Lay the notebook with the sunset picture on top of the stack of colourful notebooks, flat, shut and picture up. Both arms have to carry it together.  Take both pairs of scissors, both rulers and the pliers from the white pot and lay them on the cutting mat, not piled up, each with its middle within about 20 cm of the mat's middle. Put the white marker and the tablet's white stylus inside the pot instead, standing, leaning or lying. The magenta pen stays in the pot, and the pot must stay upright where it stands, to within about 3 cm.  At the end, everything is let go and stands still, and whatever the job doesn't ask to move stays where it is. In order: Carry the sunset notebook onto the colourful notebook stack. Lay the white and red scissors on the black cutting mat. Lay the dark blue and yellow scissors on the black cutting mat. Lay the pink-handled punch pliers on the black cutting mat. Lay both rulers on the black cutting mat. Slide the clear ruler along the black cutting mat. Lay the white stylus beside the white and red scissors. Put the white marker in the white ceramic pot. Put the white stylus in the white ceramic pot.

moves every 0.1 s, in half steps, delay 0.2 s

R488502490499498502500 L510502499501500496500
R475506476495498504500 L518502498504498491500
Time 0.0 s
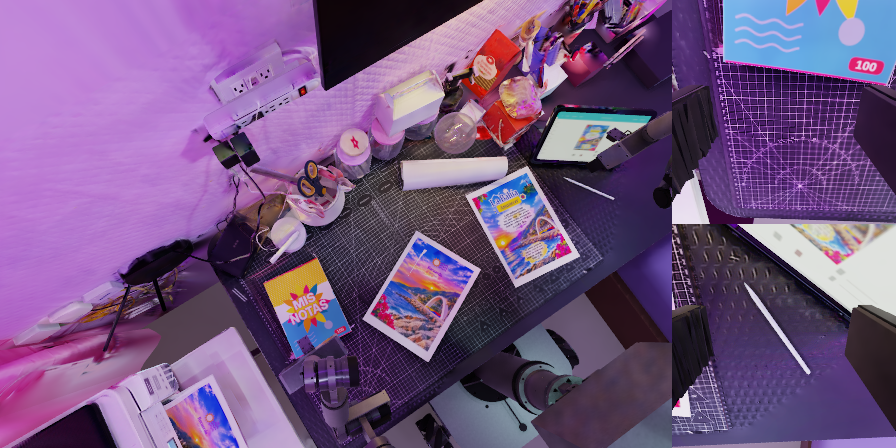C579 R674759342503600501586497552072e700741312 L482758218498600498584503555072e499741184

R449508457493496507494 L539506495508494481500
R426512442492492509494 L557510494508492474500
R415512432490492512493 L565512495508494469500
R415512430490492512494e455512463 L568510494511494469500e531520489
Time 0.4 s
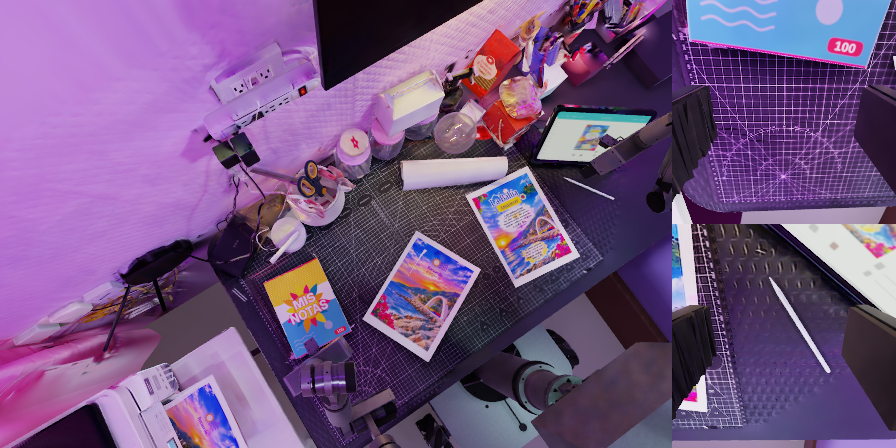C579 R667760336500600498585501553068e695742309 L489760217509600501582492556072e503743184

R415512430488492511492e458510463 L567510493511492469500e529520478
R415512430488492511493 L566512491508494469500
R411512428488490511492 L568512492508494469500
R414512427488490511494 L568512492509492468500e536522466
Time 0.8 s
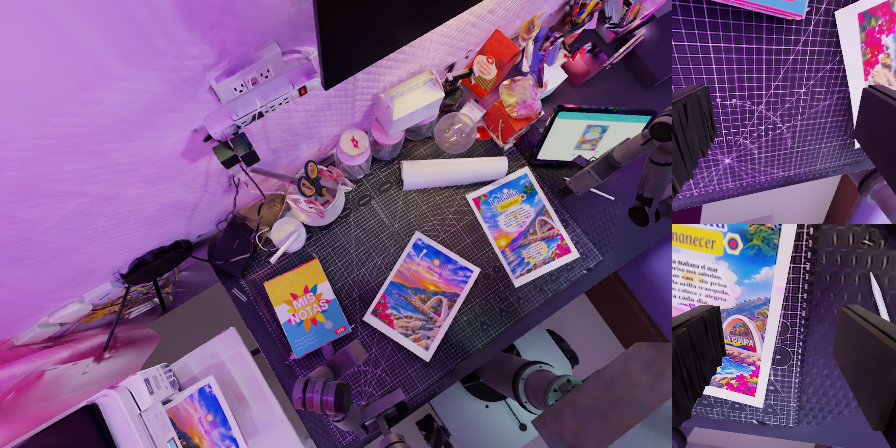C579 R646763320491599489581514558057e684744300 L506762216535593509574467558072e512748182

R416512428488492514493 L568512492508492469500e533522450
R416514428486490515494 L567514489507494471500
R416520428482488517494e482506457 L569516490507494471500
R417522426481488518495e492506461 L569518490506494473500e543518435
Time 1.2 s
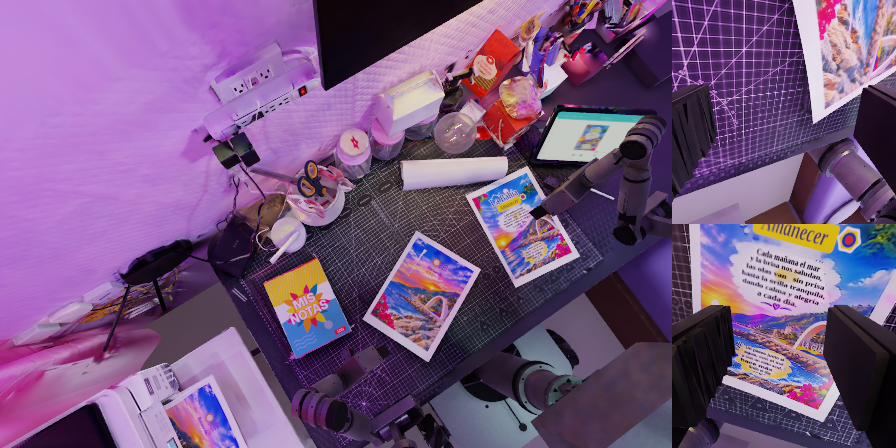C579 R628766307483596479575526561047e675745290 L522765215556582516561447558072e522752175

R421526427479484522500 L569522490505494477500e540516421
R422530430477482523500 L566526483503494481500
R420534429474482526500 L566528486502496482500
R423534428471482526500e508506484 L569528490503496485500e550500427
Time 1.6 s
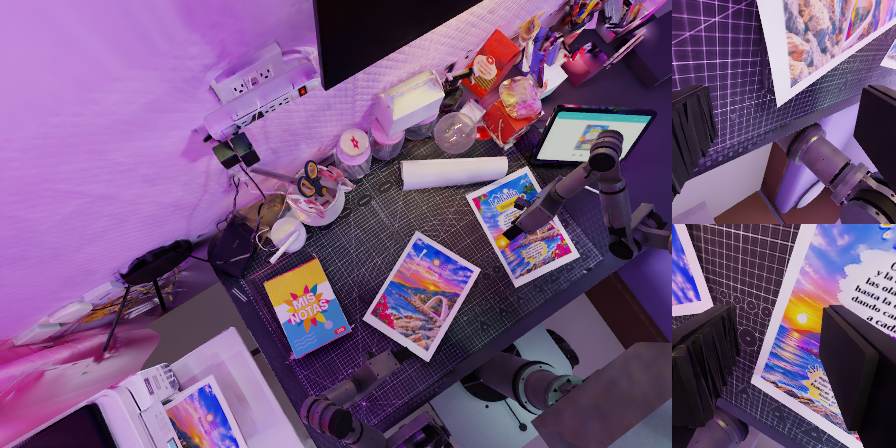C579 R609771293471588464561547564043e672746282 L538769213569569522548434557072e533755163

R432530436473484523500e511506498 L561526490502496487500e537496421
R445528442477484521500 L550526485500496488500
R461518460485490516500 L533518490500496493500
R477510473490494508500 L520510494501498496500e498494456
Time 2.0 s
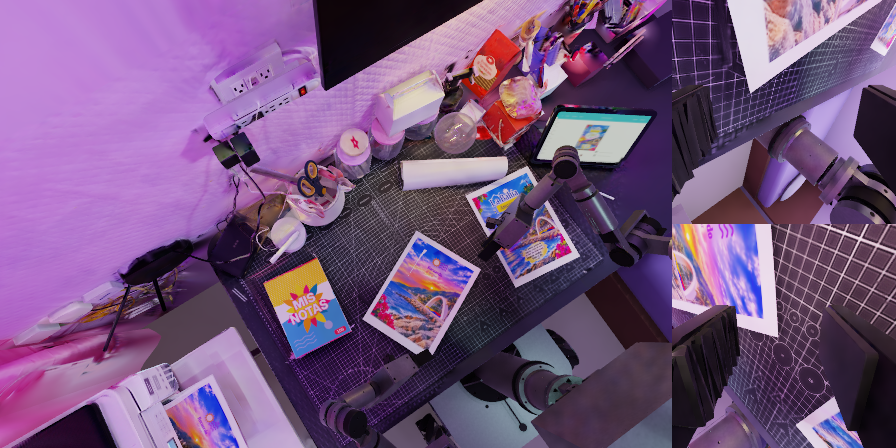C579 R594779281461573444542568560043e672747279 L552774211576560525540427556072e542755151

R489502483495498504500e508502510 L506506499e485496464
R497498491e512504510 L496506495
R502502494 L496502499
R499498494 L496500499
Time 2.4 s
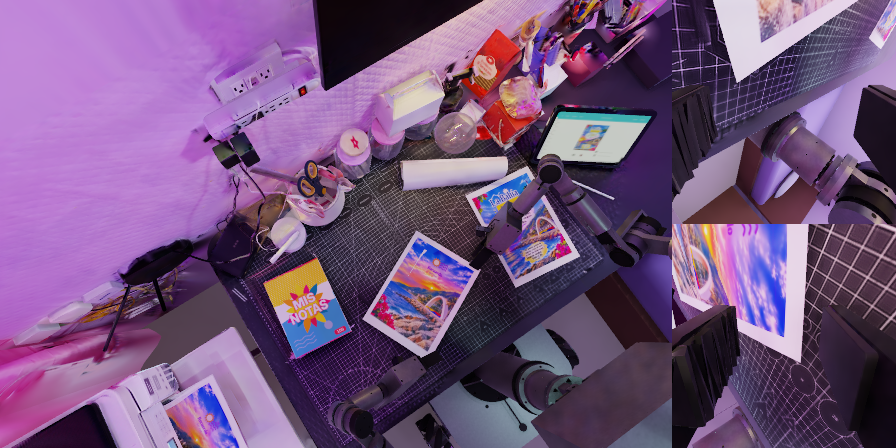C579 R591780277460569440538572558043e673747279 L555775211577558525538426556072e544754145

R499498494 L493500500
R499498494 L493500500
R501498496 L497500501
hold
hold
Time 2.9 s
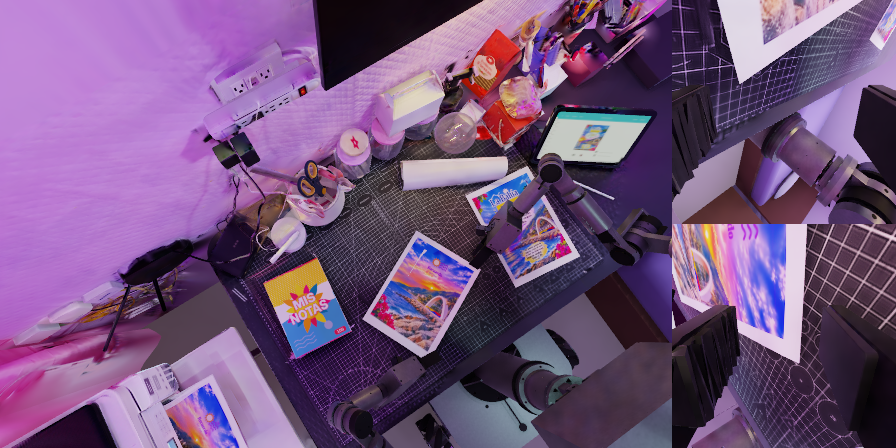C579 R591780277460569440538572558043e673747279 L555775211577559525538426556072e544754145

hold
R495510492 L502512508
R492522487 L502526518
R493516486 L505518518e475498484
R493504486e511504512 L507504514e466496475
R490500482e512504515 L512502510
R490502479 L513502516
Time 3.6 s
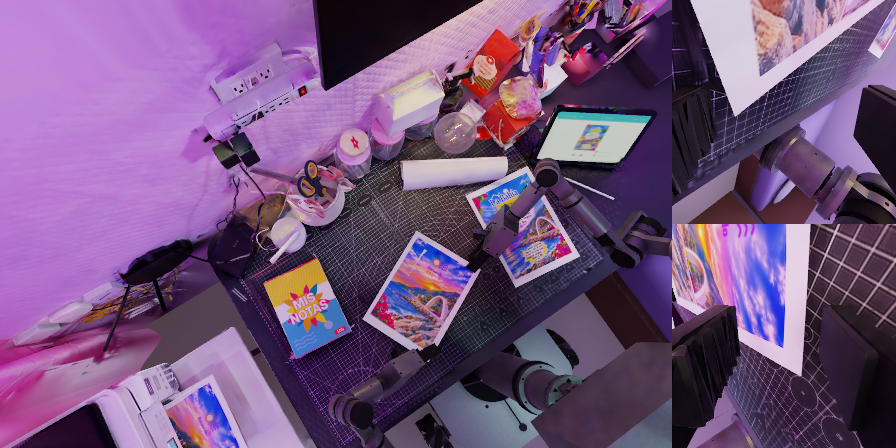C579 R589782274459569440538573557043e673747278 L555778215577559527537426556072e542754144

R487498480491500506500 L515498522e473498494
R487492480483500511500 L515496524e463496488
R488492478481500511500e512504508 L512500515
R486494477481500511500e512504510 L512500515
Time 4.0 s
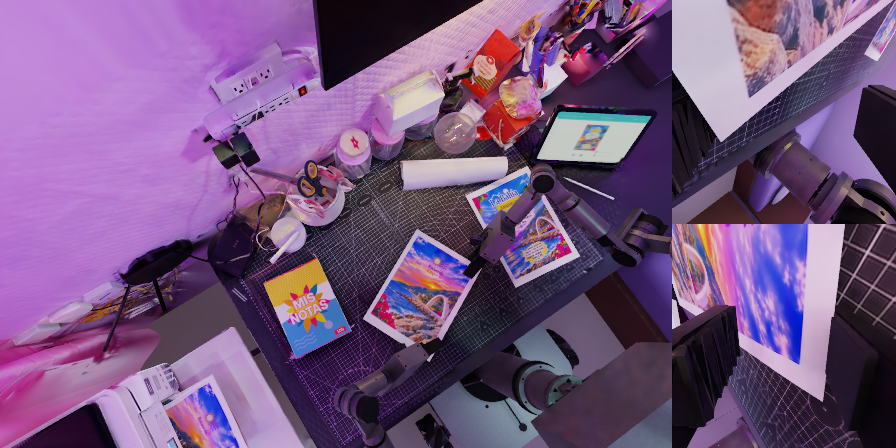C579 R586782271458565437536576555043e675748279 L558778219576559526537426556072e538754143

R488500478490498505500 L508500513e469496492
R486502477 L506500509e456494483
R487498480
R489498483
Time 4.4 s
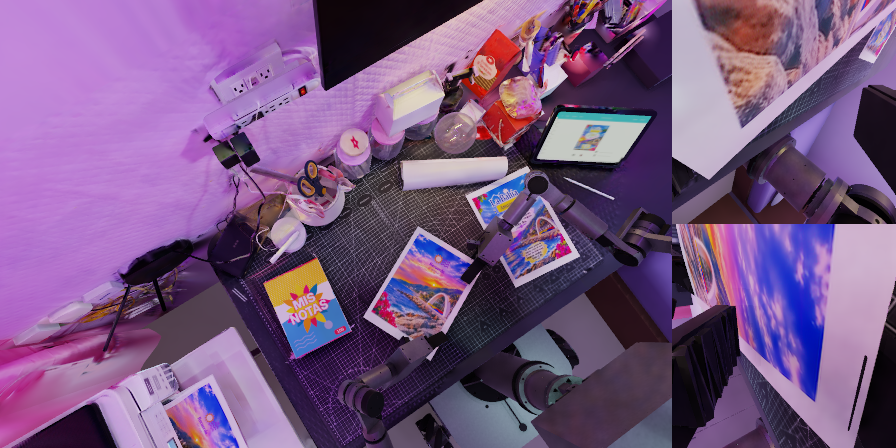C579 R583782265454555430531583546043e676749279 L560778222576559526538426556072e533753142

R494494491e510504514 L500494500e464492486
R499490497e515504522 L500490500e453490484
R502488501499500502500 L496488495
R499478502495500504500 L496482499
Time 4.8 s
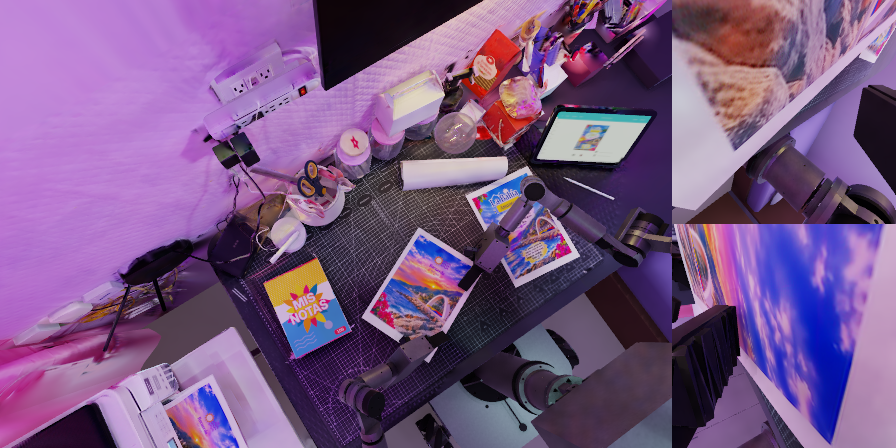C579 R582781262455555430531584545043e676749279 L560778222577559526537426556072e528752140

R498472503490500508495 L493478500500500500495
R494468506485500512495 L489476498500500500495e463492495
R494464506482500512494e506498520 L489476498500500500494e459490493
R494464506480500513495e507500522 L487478494499502502494
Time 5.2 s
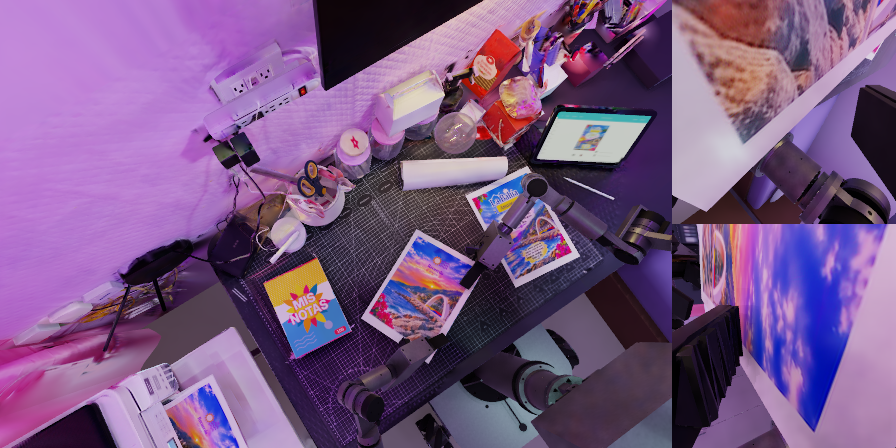C579 R581775263451547426526588539040e677749281 L559773222577559526537426557068e523751139

R497472505485500509494 L489480498500500500494
R498476503488500507495 L491482499500500500494
R498484503494500506494 L496488499500500500494
R499494502498500503494 L497494501502500501494
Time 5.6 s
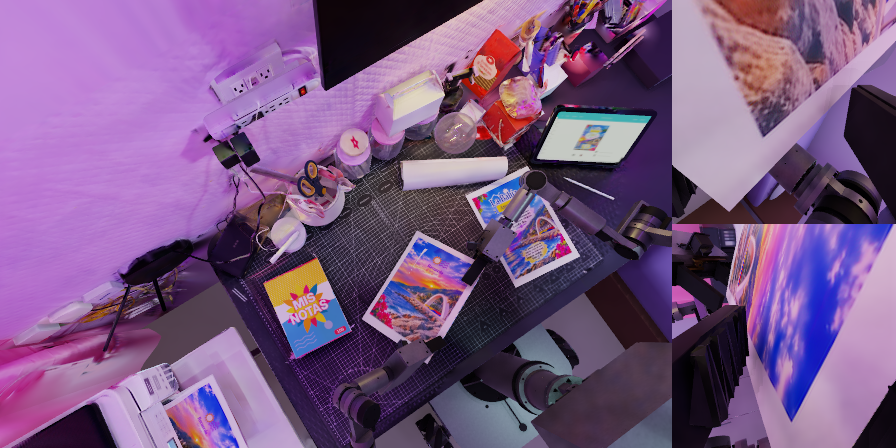C579 R580769264448535422520594528033e677748283 L557769221577559525537427557061e518750139

R500498500499500502494 L500498500500500500494
R500498500499500502494 L500500500500500500494e491496496
R500500500499500502494 L500500500500500500494e492496495
R500500500500500500494 L498500499500500500494
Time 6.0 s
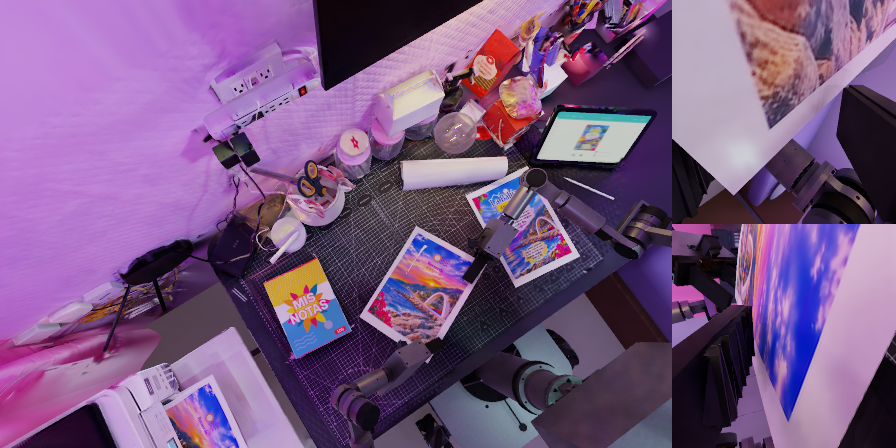C579 R580767265447532421518595526027e677748284 L557768221577559525538427557053e517750139

R500500500500500500494e503500509 L500500500500500500494
R500500500500500500494 L502500501500500500494
R500500500500498500494 L499500502500500500494
R500500500500500500495 L500500500500500500494
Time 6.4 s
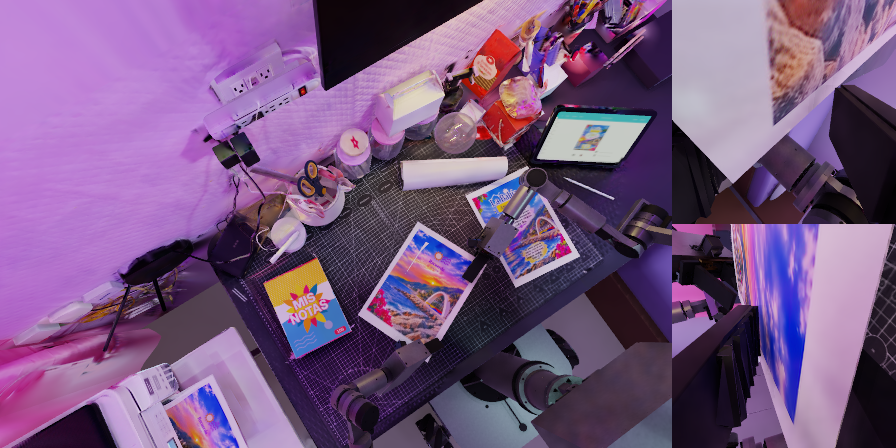C579 R580767265447532421518595526021e677748284 L556768221576559525538427557045e516750139

R500500500500500500495 L500500500500500500494
R501500498500500500507 L500500500500500500494
L500500500500500500495
L500500500500498500495
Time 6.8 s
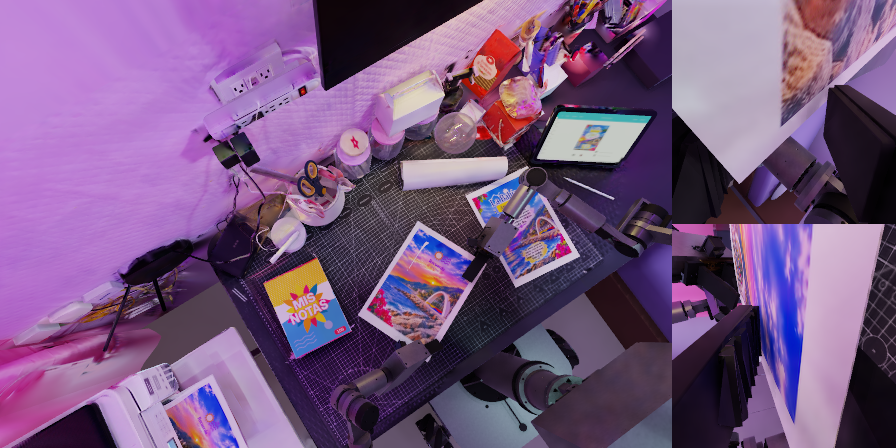C579 R580767265447531421518595526020e677748285 L556768220576560525538427557040e516750138

L500500500500498500507
hold
hold
hold
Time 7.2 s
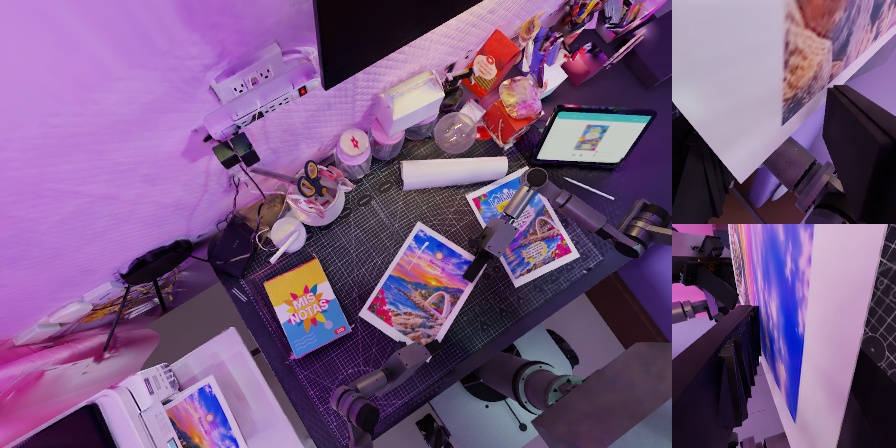C579 R580767265447532421518595526021e677748284 L556768220576559525538427556039e516750138

R492500497 L490500501498502499500
R484500495500502500500 L479500499
R465500487500508500500 L454500497500506500500
R450500482500510500500 L433500492500510500500
R431498474500514500500 L407498492502514501500
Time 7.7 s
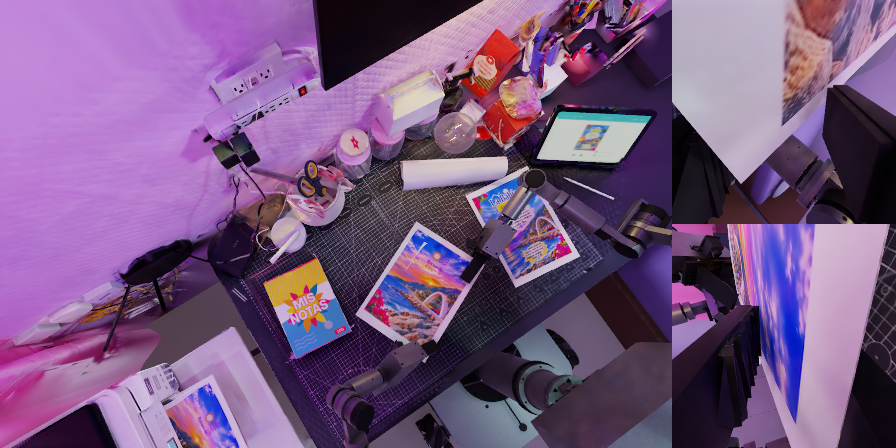C579 R577767264446532422519595526021e676748283 L553768220577559523539427556039e512749139

R417498470500518500500 L387500490500518500500
R413498465497518501500e474492485 L380498493500518500500
R411498464500518500500e472490489 L378498492501516503500
R411500464501516498500 L378500492501518503500
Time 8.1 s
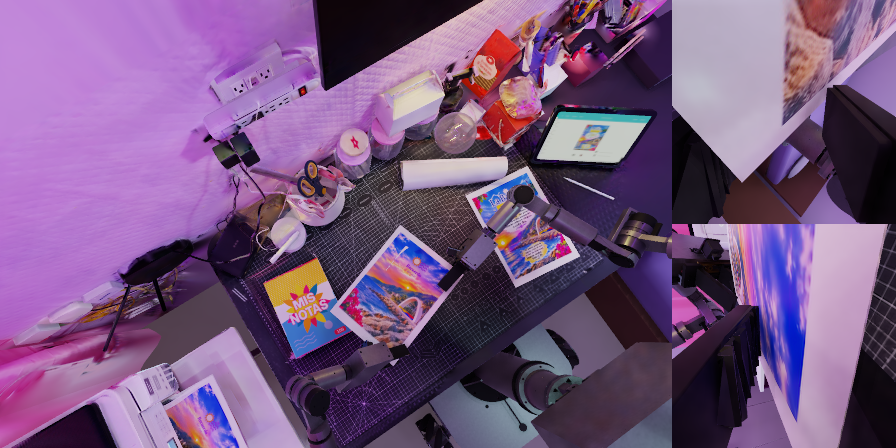C579 R561768259436532430522595524021e671747278 L532768217580559513545427551038e498744145

R407498463500518500500 L377498494500518500500
R407498463498518499500 L380498493500518500500
R411498464498516499500 L383498495500518500500
R420506469500516500500e459472493 L397504497500514500500
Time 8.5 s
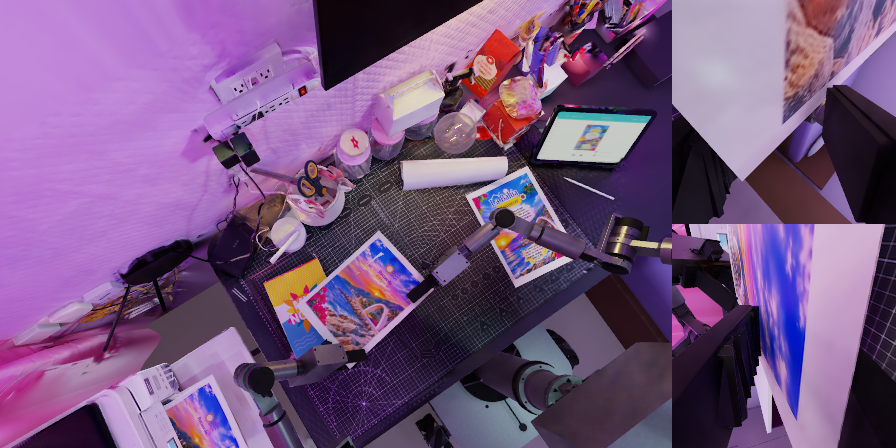C579 R538768251426532441525595520021e662742273 L503768214581559500553427543038e482733157

R430514471499514502500e462472504 L412508500502512501500
R445530478500510500500 L431516500500510500500
R455534480500506500500 L446522503500508500500
R471528490501506498500 L466516501
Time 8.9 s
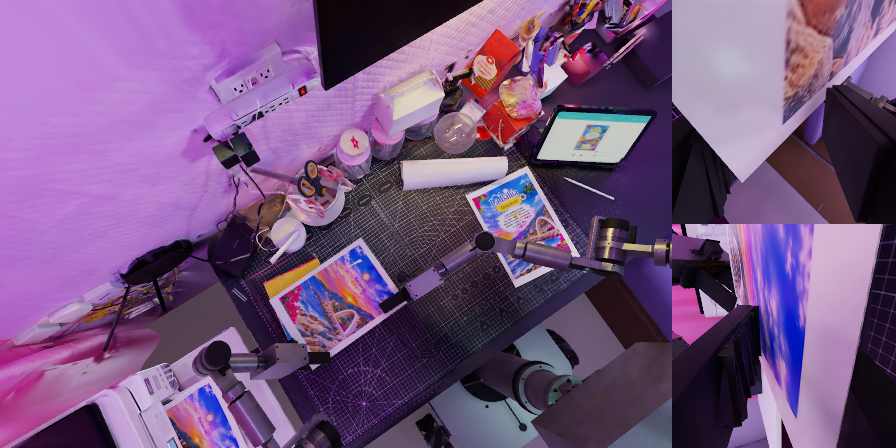C579 R524770246420531449527595516021e654737271 L485770213580559492557427538038e473723169

R485518497 L482506502500504500500
R490510501503500499514 L493500503500502500514
R494504506 L502494504501498498512
R497506505502500497496 L496496495500494500500
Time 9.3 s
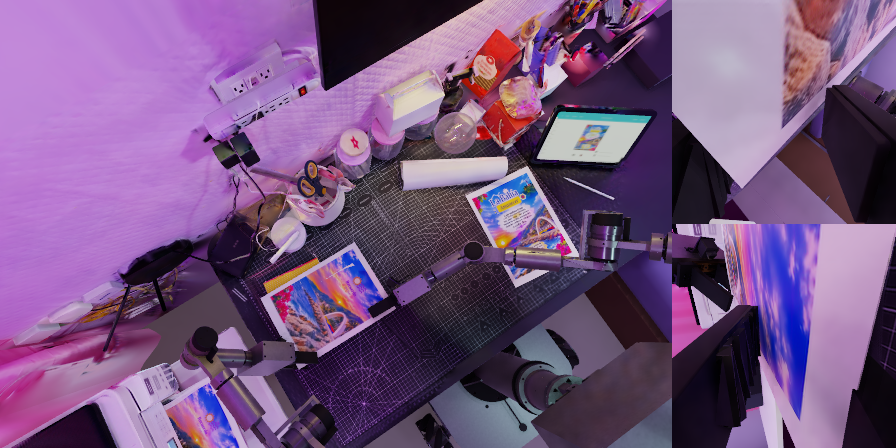C579 R518776243419532452528595516031e648733274 L478773214580559489559427535049e471717177

R497508505504502493494 L487500491500490500500
R498510503505502492505 L480502487500486500500
R499514504507500490506 L478500486500484500500
R499514504507500490506 L475500484500482500500
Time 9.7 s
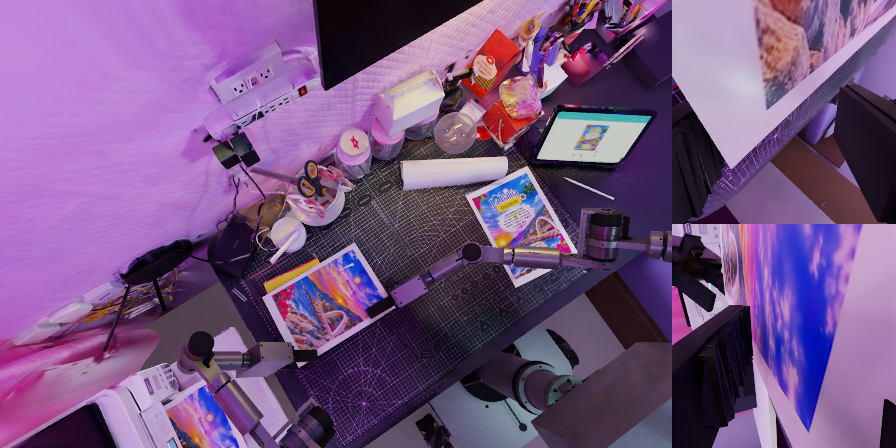C579 R517777243419536453531593518031e647732275 L477772213581559494556427538050e470717175

R501514506507500490500 L473502482500482500500
R506508509504500493500 L473500482500482500500
R511502512 L472498484499480502500
R520500518501502498495 L473490482499480502500
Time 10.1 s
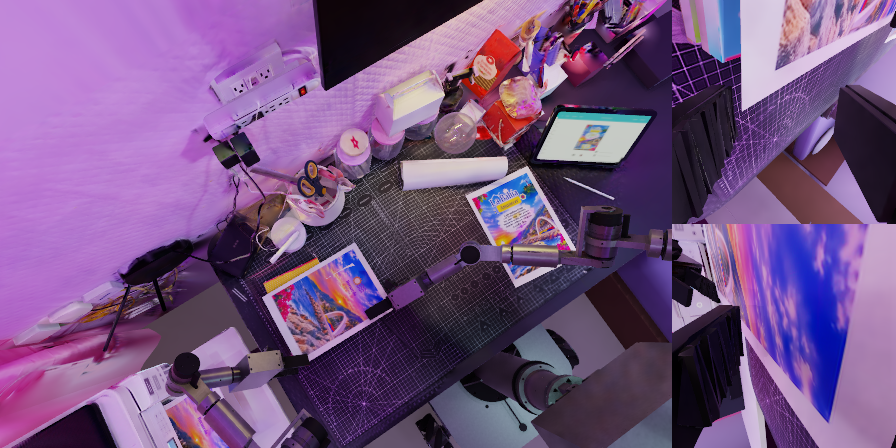C579 R518779243423544454538590522039e646731278 L471772210581559507550426546050e468716168

R527494520501500498495 L476484482500482500500
R530496524500500500494e535526523 L480480487500488500500
R530494524500502500494e535526516 L485476490500492500500
R520498520498502499494 L492480495500494500500
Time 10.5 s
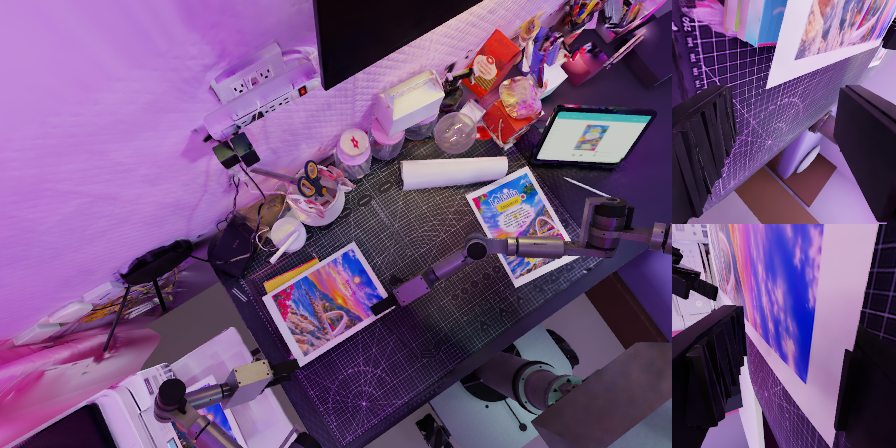C579 R523778246423545454538590524033e651734283 L465769207579559518543427553050e467715161

R513504513500500500494 L494486494
R506500506500502500494 L498494496
Le504508498
hold
